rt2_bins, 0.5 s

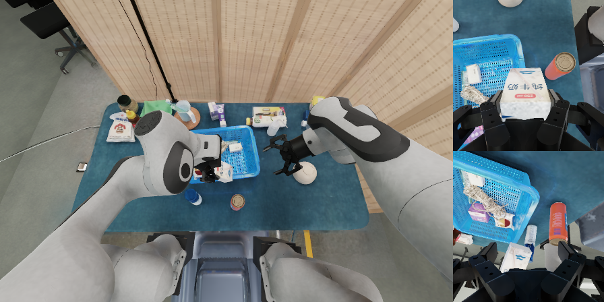R 363 -159 240, -21 67 -71, -88 -44 -16, 85. L 317 42 262, 1 -39 -92, -100 -5 1, 60. Camera 134 -1 871, 38 2 -92, 6 -100 1

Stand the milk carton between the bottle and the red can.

0 136 59 107 70 93 201 0 80 129 130 216 133 129 195
